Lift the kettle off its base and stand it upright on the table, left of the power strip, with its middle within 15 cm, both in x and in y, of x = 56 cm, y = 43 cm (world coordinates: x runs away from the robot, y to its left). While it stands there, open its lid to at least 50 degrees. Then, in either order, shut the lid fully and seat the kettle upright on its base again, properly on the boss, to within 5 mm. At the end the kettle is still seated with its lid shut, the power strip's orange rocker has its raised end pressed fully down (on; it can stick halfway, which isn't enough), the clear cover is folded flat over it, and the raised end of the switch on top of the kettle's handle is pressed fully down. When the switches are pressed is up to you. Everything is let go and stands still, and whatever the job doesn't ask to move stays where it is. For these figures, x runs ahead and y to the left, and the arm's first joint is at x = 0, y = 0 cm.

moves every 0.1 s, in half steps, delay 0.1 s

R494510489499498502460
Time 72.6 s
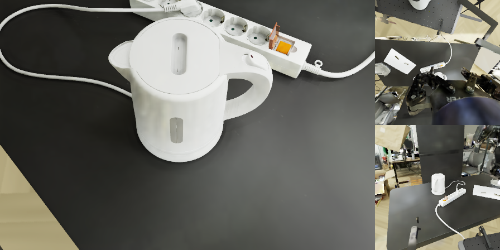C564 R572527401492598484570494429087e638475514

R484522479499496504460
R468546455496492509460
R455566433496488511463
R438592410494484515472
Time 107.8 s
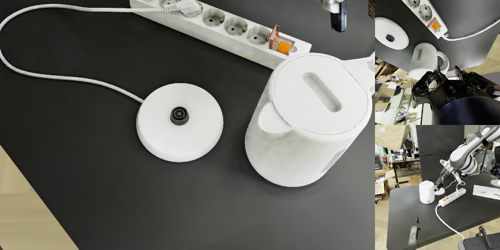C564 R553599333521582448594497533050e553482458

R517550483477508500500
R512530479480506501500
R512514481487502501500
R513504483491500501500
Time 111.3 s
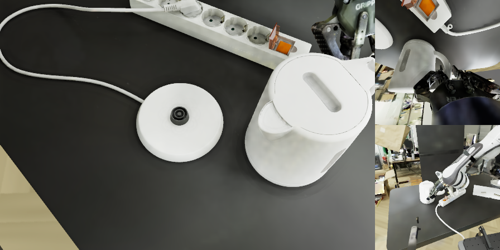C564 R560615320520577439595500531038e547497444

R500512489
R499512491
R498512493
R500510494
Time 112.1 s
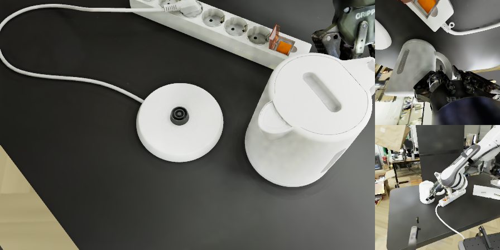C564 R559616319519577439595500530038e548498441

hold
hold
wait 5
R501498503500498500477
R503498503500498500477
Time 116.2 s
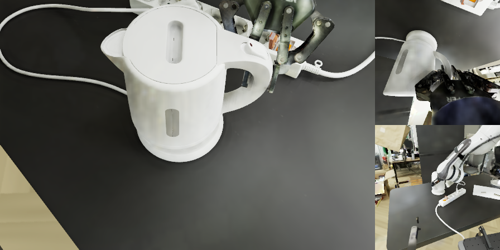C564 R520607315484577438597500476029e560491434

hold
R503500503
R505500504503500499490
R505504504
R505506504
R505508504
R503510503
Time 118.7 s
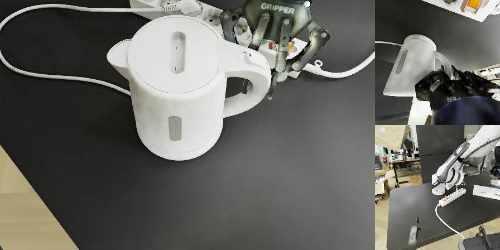C564 R521612316485577439597500476029e559494432

hold
hold
hold
hold
R499500502501502498514
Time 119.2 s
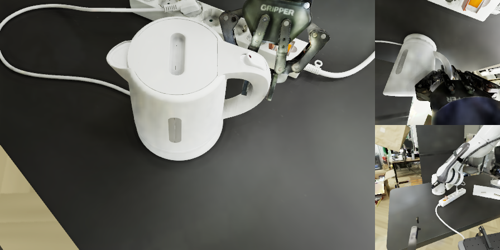C564 R521612316485577439597500476029e558495432

R499502502501502498509
R499502502501502498509
R504508506
R513500528
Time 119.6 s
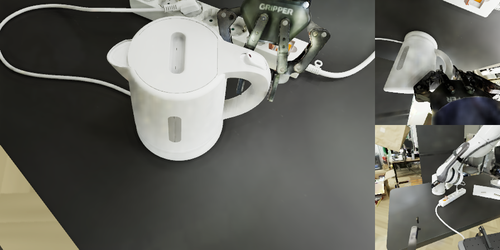C564 R520611314484577438597501476037e559494432

R519486550
R524470571
R528454590
R530448595
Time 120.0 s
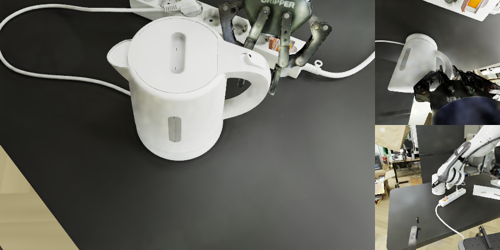C564 R521607320484577438597500475037e559490436

R531448598
R536470595517502494500
R539492592534506490500
R545510590547510484500
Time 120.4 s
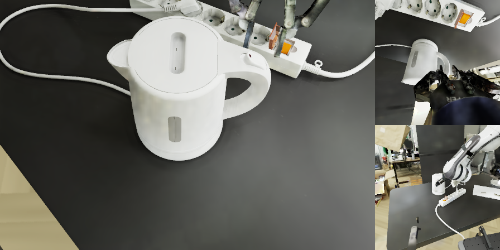C564 R523605331485582445597500474037e566482440

R547510584553512484500
R550510581545522494500
R548520583539530504500
R543544587534536513500
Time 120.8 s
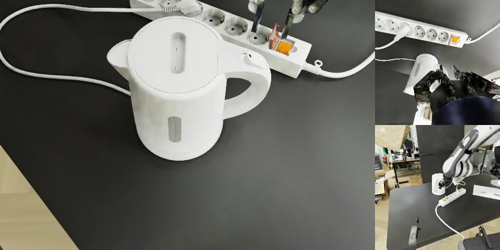C564 R527605338482591463594505467037e582477436

R539562592530538518500
R531570576521528512500
R517574556514518508500
R502560539507510503500
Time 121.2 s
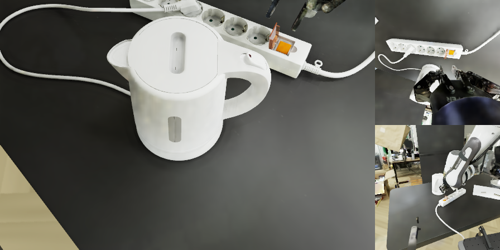C564 R534613346471593476588516455037e597477431

R488544532506506500500
R488530525504504500500
R494522521
R497518518
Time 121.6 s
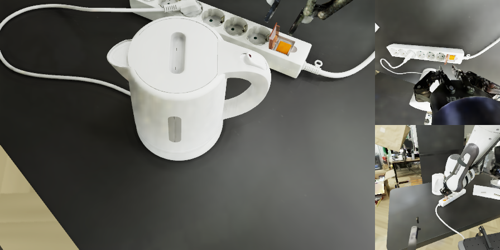C564 R533615348470593477587517454037e598478429

R497520518
R497518518
R499514515
R502510507
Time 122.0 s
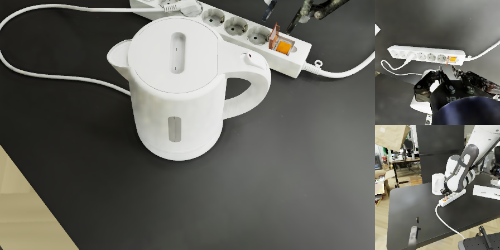C564 R532617350470593479587518453037e598479429

R504504501
R505500498
R503498497
hold
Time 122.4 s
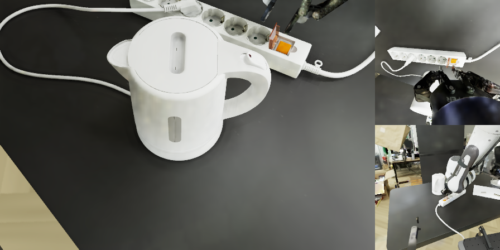C564 R532617350470593479587517453037e597479428

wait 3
R502508501500498500500
R504520501
R501528503
R499532502
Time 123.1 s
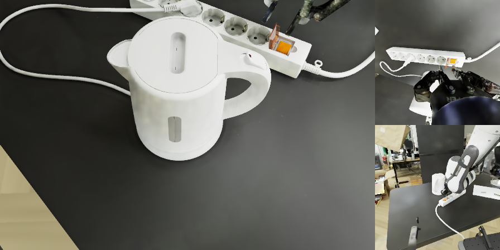C564 R533619350471593479587517453037e596480428

R497532501
R496530500
R496526499
R495524496
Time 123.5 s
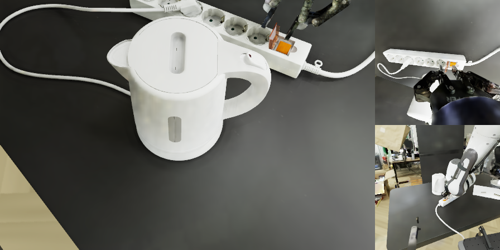C564 R533623351471593479587517454037e596481426

R495522496
R495520496
R497520497
R497518497
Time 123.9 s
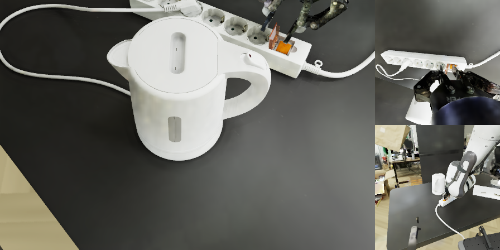C564 R533625351471593479587517454037e595482425

R497514497
R495510496
R495508496
R495508496
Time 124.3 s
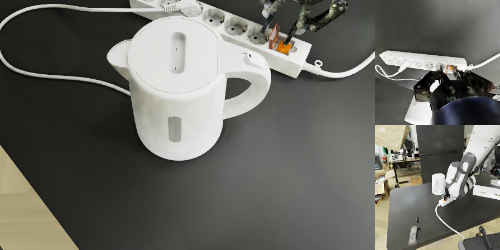C564 R533626351471593478587517454037e595483424

R495508496
R495508496
R497508497
R498506499
R498506499
R498506499
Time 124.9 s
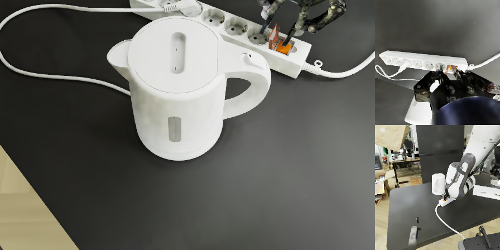C564 R533626351471593478587517454037e595484424

R498504499
hold
hold
hold
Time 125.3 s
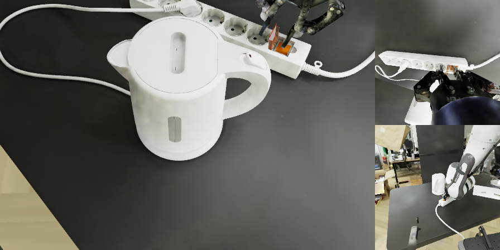C564 R532626351470593479587517454037e595484424

hold
R501498503
R501494503
R501484503
R501476503
R501462503
R501450503
R503450503
R507456503
R509462505
R508470507
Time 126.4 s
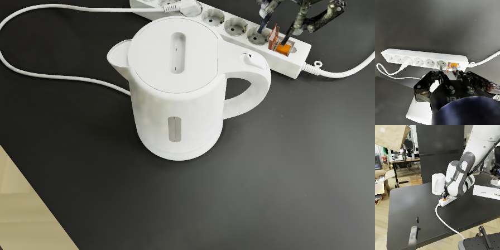C564 R532624350470593478587517454037e596483424

R507472509
R507472509
R508474507
R509480510
